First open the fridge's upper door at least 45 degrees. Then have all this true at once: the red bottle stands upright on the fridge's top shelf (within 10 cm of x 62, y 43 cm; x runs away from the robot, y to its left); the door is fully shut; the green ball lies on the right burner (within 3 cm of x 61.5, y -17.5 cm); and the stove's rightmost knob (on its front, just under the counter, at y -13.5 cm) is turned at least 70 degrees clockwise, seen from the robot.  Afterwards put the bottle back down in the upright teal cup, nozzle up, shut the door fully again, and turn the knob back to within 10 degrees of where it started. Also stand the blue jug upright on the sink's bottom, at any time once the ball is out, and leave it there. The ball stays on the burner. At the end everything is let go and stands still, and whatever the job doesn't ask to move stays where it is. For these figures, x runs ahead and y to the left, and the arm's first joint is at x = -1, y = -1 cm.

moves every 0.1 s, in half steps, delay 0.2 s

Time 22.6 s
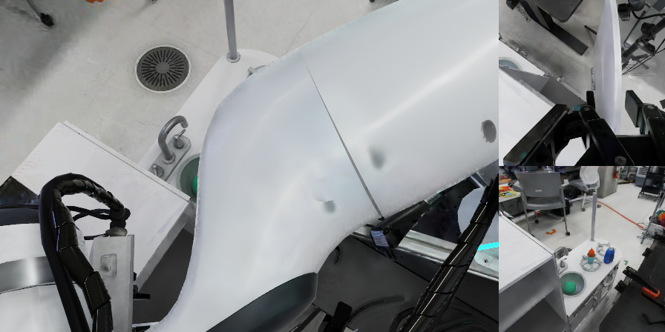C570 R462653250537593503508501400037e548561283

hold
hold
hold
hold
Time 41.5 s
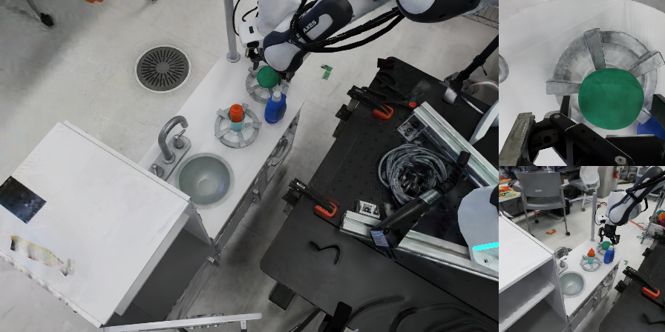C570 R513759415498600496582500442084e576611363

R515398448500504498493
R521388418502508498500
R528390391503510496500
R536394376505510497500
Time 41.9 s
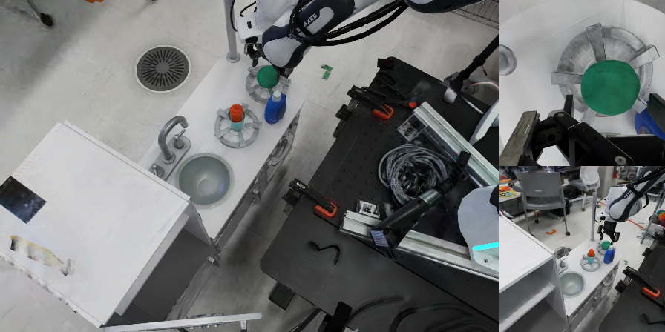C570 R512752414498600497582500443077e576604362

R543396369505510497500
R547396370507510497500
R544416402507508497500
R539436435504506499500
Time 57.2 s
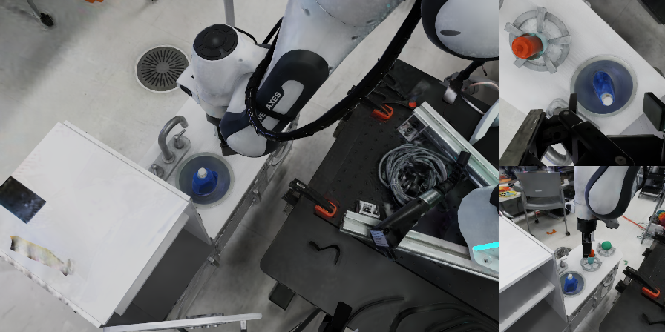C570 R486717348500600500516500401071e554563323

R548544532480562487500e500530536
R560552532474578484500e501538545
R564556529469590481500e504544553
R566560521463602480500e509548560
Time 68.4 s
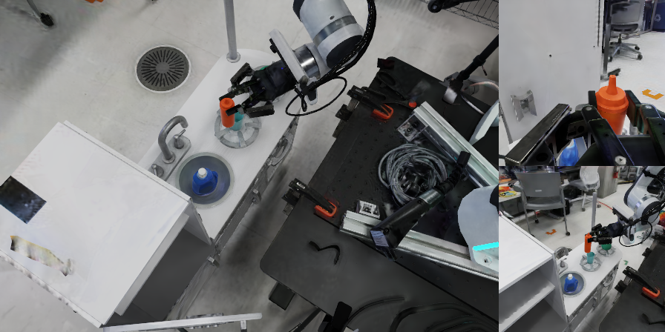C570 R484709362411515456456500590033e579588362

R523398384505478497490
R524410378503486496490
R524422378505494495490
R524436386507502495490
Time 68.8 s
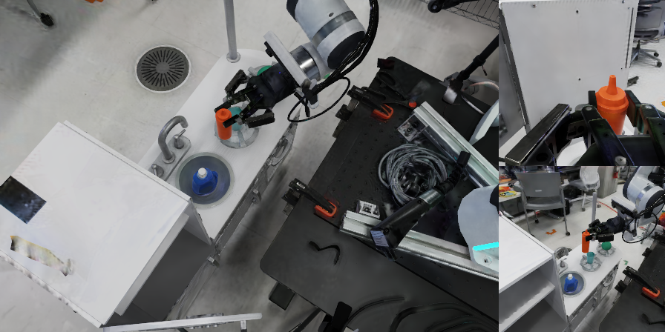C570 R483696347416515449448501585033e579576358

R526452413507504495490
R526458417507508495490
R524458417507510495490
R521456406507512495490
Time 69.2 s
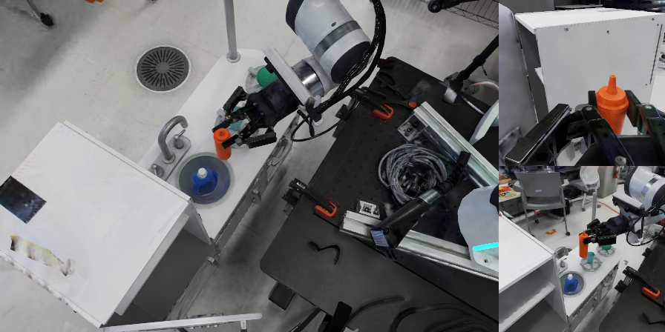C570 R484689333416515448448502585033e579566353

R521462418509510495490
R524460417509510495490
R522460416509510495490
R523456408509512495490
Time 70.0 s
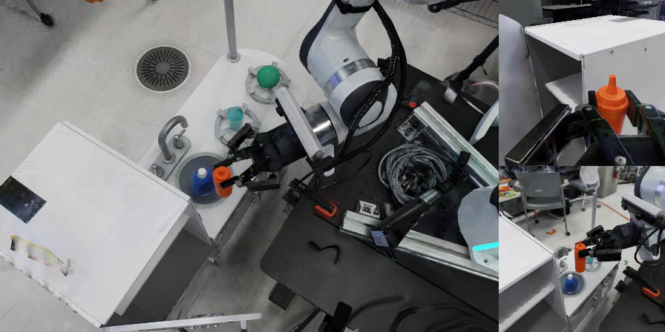C570 R484682309410517461461503592033e578557345

R492484412509506493490
R477500415509504493490
R473508431509502493490
R462520435509500493490
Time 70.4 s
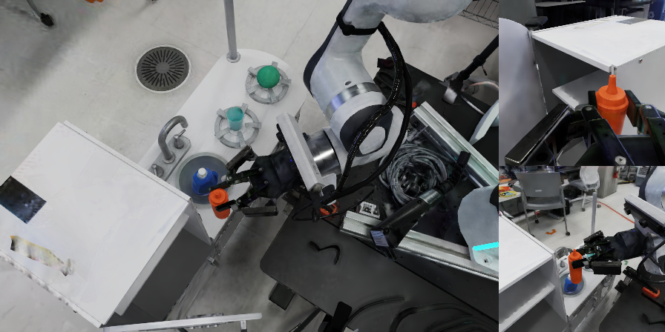C570 R483680299408519466466503594033e576554341

R451530437507500493490
R446534443507502495490
R441538438505502495490
R439542436505502495490
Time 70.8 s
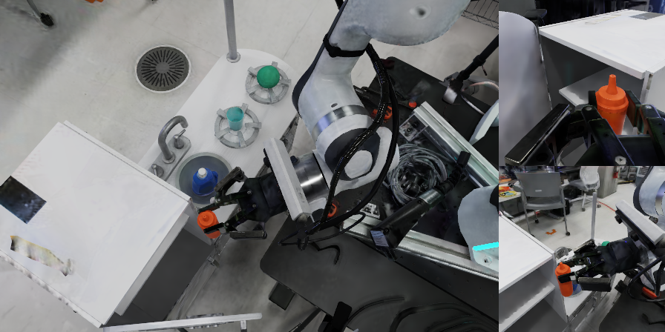C570 R478681289408523468468502595033e570555336

R443540438505502495490
R435538441505504495490
R428538444505506497490
R440528458505506497490
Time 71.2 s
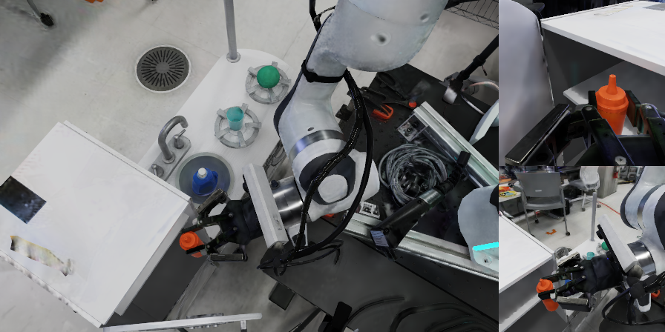C570 R469687280408525471470502596033e561562334

R433522475504512503490e468560507
R425516490503518507490e473568516
R414514504500522510490
R409512512500526512490
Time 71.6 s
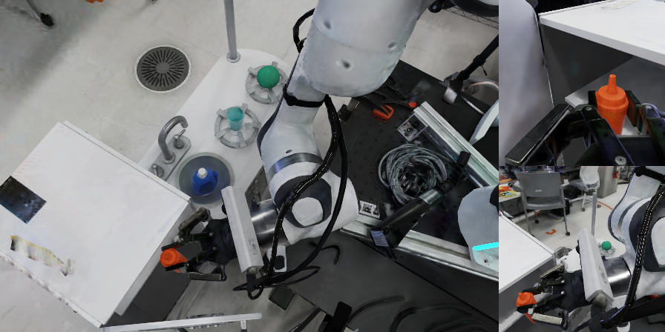C570 R460691274406526476475501597033e555569332

R410514516500524512490
R412514516502520512490e482590525
R419512515502516512490e487590530
R424510522502516512490
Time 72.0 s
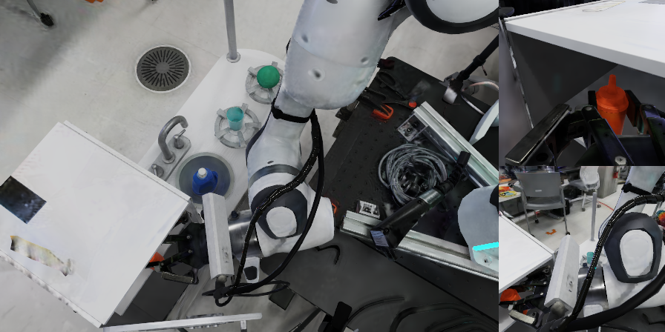C570 R448693276403522486486501599033e551578333

R444510523501514508490
R462508520501510506490e510570540
R478504513501508504490e517562543
R488506510501504504490
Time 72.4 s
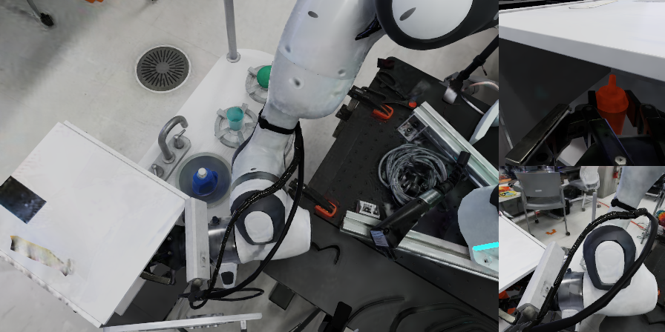C570 R438696277402518492492501600033e549588335

R494506509
R496506510e516534529
R499506508504500501517e513526522
R499506508504500501517
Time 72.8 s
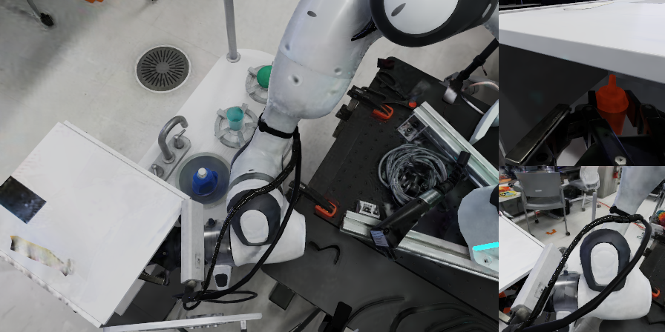C570 R436696278401516494494502600033e550594338

R501506508504500499517
R499502506502500500509
R497494504
R496488499
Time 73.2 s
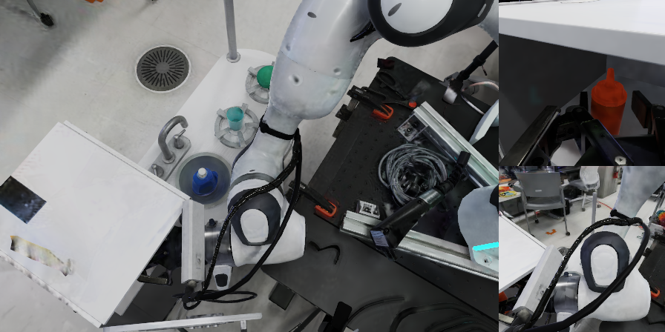C570 R437698278402517495495501600050e550596340

R496488497
R499490496
R501494496
R503498496
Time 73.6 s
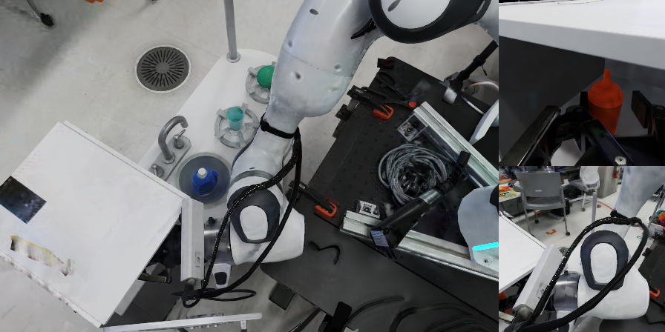C570 R436697279401516495495500600050e551597341

hold
R512498500
R522496502
R543490497502496498500
R562482494503494496500e539488545
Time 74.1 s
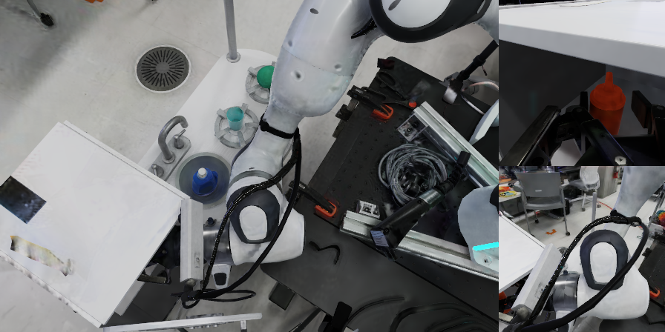C570 R436697278401516495495501600050e552597342

R579470486503486492500e550468553
R590460480502480488500
R602464484502474486500
R607466487505470485500
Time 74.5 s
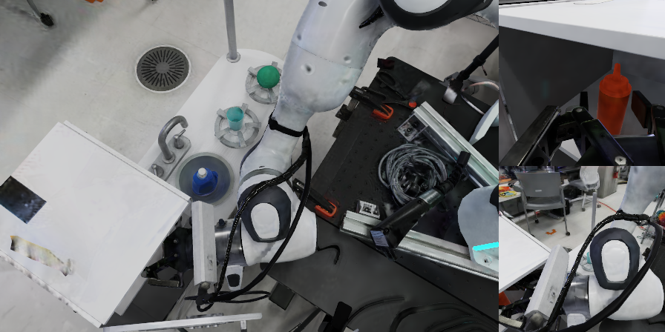C570 R442697276402518491491500600050e554597345

R594470493506472489500
R593462501506474489500e550412516
R592454505504476490500e555404513
R590448506502478490500
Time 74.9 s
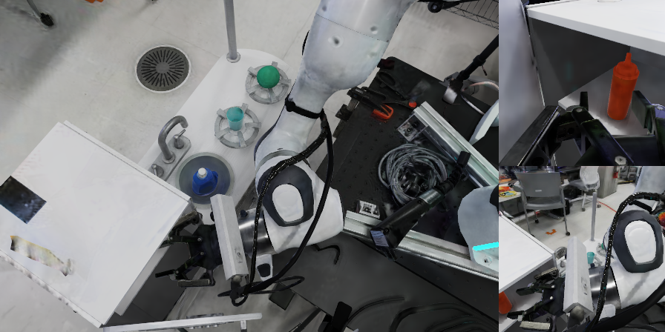C570 R455694273406525479478500598050e562592352

R605434513502476490500
R621420517504474488500
R632412513504472488507
R640410510506470487507
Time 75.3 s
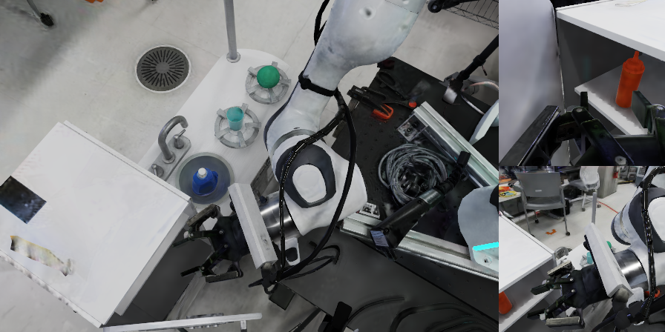C570 R467689273410530468466499594050e570583356

R629428488506470491512
R616446470503472492506
R598464455501474496505
R567478460501482496500
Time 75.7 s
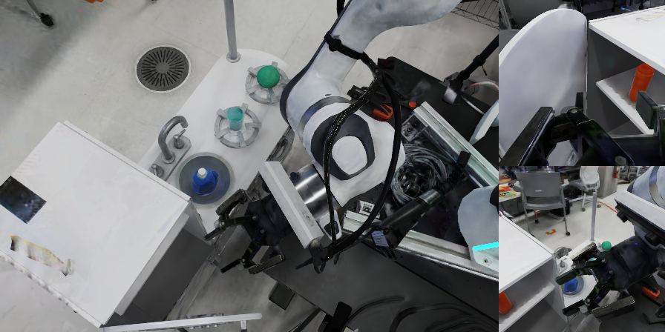C570 R486676273418534453450499587061e586568358

R553482462498484498500e509454471
R542484468498488498500
R537484472498488500500
R534484477498490498500
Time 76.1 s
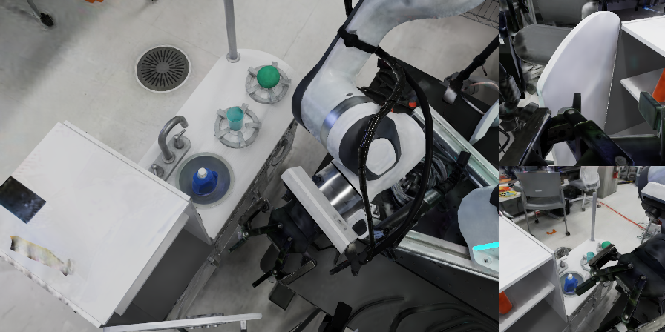C570 R496674266424535445441499580063e590563356

R529486482498492498500
R524486488498494498500
R522488491
R520488491498496498500
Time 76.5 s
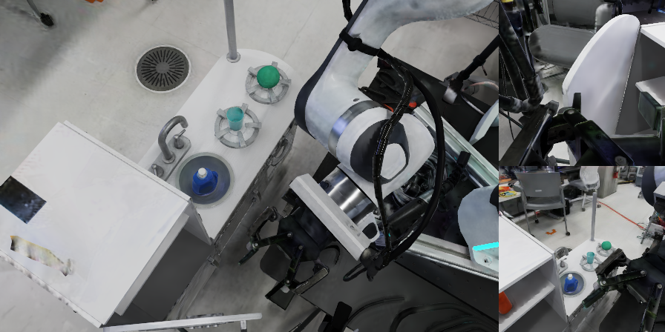C570 R500672262428534440436499577063e591562356

R518488491498496498500
R518488491498496498500
R513490494
R508492499
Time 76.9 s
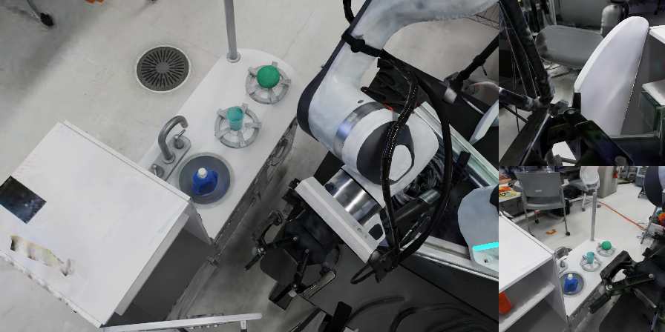C570 R503672260430534438433499575063e592561356

R506494503
R503494505
R503494505
R503494505
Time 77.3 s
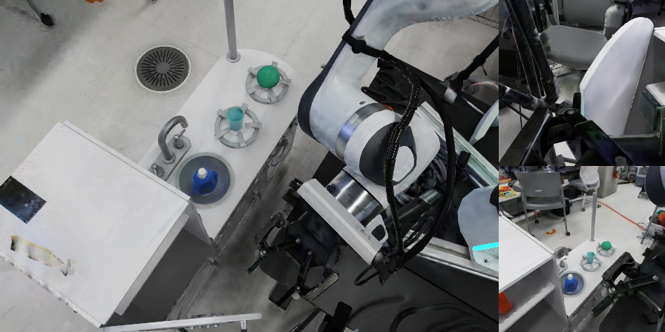C570 R504671259430534437433499574063e592561356

R504494503
R502494502
R500494500
R498494500
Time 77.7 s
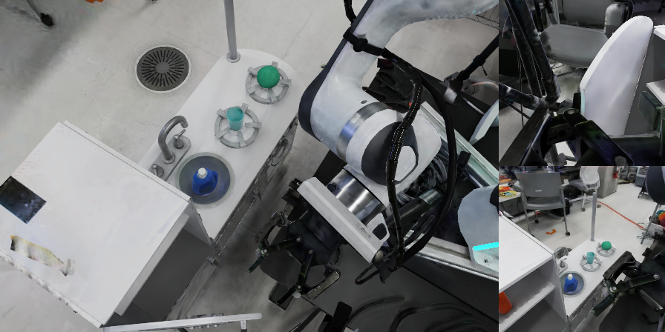C570 R505671260431535437433500574063e592559355

R496496499
R496498499
R496498499
hold
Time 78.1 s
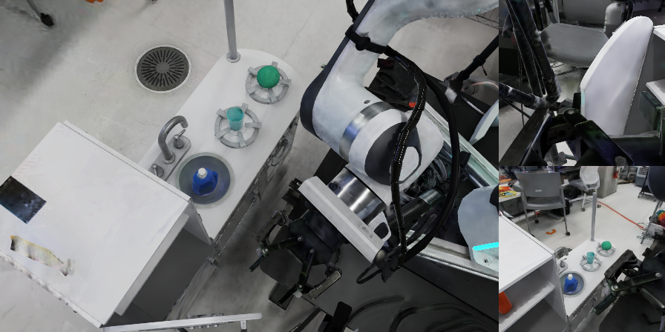C570 R505670260431535437433500574063e592557353

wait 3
R489506490
R481510481
R462520461
R444528442
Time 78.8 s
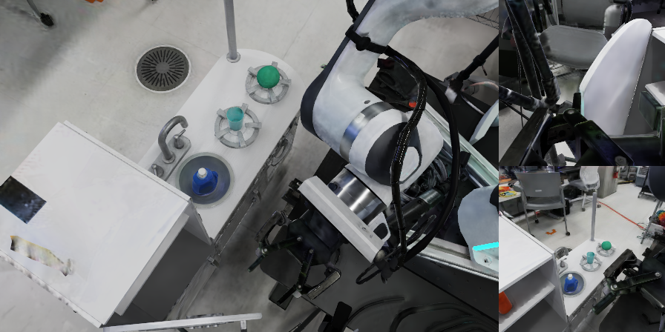C570 R504670260430534437433500574063e591557353

R433534439502498500500
R428536442
R437532490502496498500
R445526538
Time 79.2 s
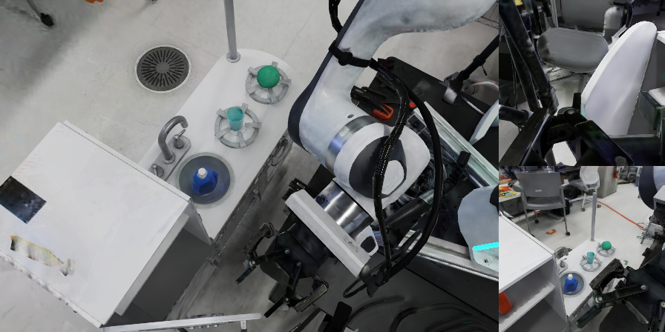C570 R498672254430533437433500574063e584559351

R455524568503498496500
R457520588
R456514594501498496500
R454508594
